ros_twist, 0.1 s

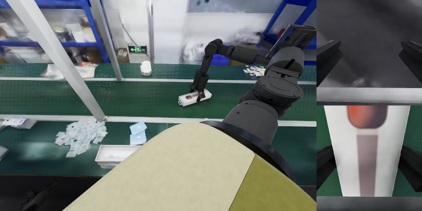R 350 -634 45, 0 0 -100, 94 -35 0, 73. L 588 402 -173, 72 0 -69, 2 -100 3, 78. Base. Head -42 49. Camera 101 -42 609, 49 -44 -75, -67 -74 0

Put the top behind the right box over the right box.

right_twist: {linear: {x: 0.079, y: 0.091, z: 0.018}, angular: {x: 0.04, y: -0.03, z: -0.09}}
right_gripper: {position: 0.069}
left_twist: {linear: {x: 0.000, y: 0.000, z: 0.000}, angular: {x: 0.00, y: 0.00, z: 0.00}}
left_gripper: {position: 0.078}
cmd_vel: {linear: {x: 0.000, y: 0.000}, angular: {z: -0.01}}
head: {pan: 0.00, tilt: 0.00}
